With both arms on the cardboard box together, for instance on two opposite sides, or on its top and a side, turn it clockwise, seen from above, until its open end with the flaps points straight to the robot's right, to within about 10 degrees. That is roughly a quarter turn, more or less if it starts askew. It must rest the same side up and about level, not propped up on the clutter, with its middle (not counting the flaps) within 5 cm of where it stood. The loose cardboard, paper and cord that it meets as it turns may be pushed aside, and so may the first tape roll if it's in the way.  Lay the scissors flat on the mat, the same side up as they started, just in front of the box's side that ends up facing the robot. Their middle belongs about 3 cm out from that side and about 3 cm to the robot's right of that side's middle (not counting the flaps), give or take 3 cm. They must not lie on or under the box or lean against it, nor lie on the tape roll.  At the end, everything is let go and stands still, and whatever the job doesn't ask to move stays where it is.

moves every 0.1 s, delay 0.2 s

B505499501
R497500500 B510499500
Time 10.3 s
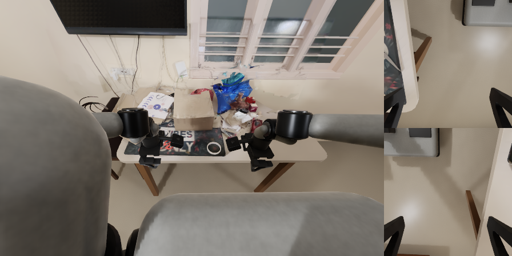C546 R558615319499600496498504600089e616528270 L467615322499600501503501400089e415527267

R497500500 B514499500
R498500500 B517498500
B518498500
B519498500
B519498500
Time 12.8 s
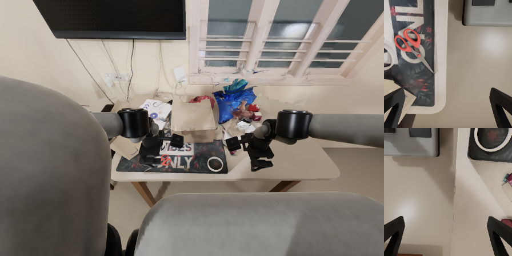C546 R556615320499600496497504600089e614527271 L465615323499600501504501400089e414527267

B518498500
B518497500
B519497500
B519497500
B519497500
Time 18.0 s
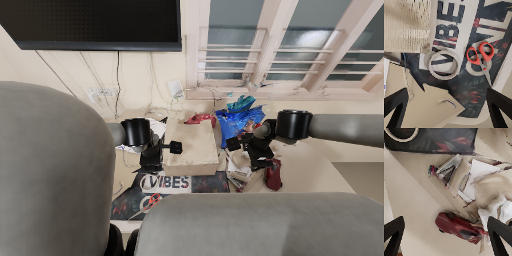C546 R557615321499600496497504600089e615527273 L465623319499600501518501402082e414532268

L495529481500487500500
L496527483500487500500
L496532474497487500500
L494532476498486501500e500518496
L493530477498487501500e501514497
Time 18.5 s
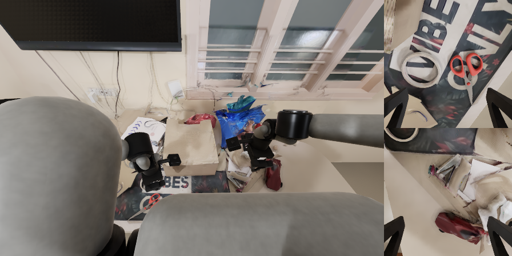C546 R557615321499600496497504600089e615527273 L464637309501600501540501408082e413542267

L497517489500493500500
L502513496501497499500
L501516495
L500518492500497499500
L500514494
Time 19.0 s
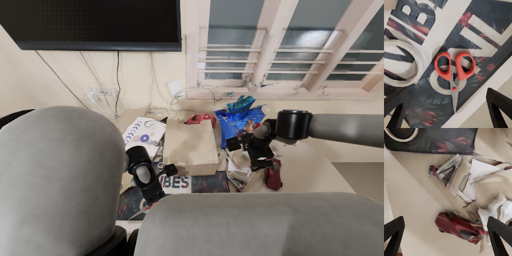C546 R557615321499600496497504600089e615527273 L462647302499600499553500415082e413548266

L500511495
L500509498500499500500
L500508498
L500507498500499500500
L500507499
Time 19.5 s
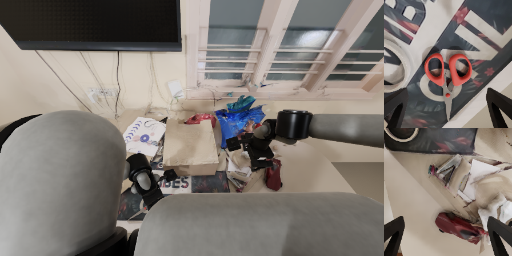C546 R557615321499600496497504600089e615527273 L462653299500600499555499417082e413551265

L500507499501498500500
L500506499
L500505499
L500503500
hold
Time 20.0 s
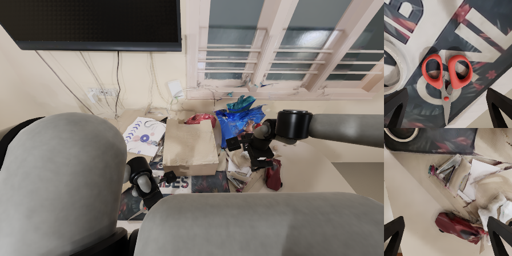C546 R557615321499600496497504600089e615527273 L461655298499600499556500417082e413553265

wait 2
L502510501
L502518500
L502515499
L502511500
L502511501
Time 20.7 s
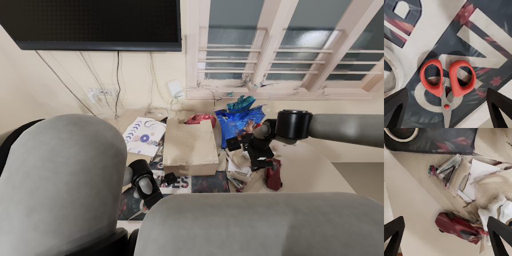C546 R557615321499600496497504600089e615527273 L461660298499600500557500418082e414556265

L501511499
L502509498
L502508500e501510495
L501507500e501511495
L501506495
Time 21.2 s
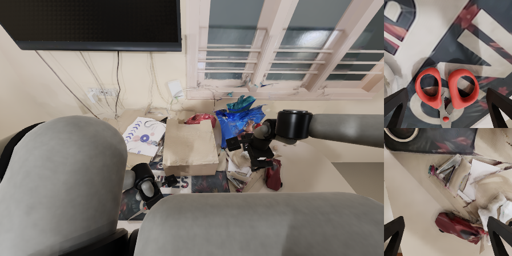C546 R557615321499600496497504600089e615527273 L461664299499600500557501418082e415560265

L503506494
L502506498
L501504498
L499502497
L499502497
